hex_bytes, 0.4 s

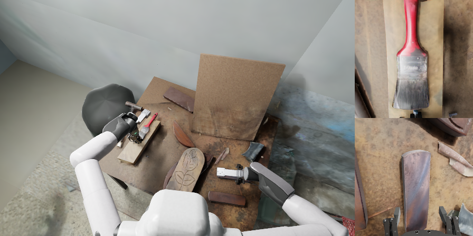R 365 1182 302, 3 97 24, 13 -25 96, 70. L -221 1201 503, 0 100 -1, 88 0 -48, 4. Camera 1260, 2 87 49, 100 -2 0

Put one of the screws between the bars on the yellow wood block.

8008008008008008000017F78088078018187EECA2
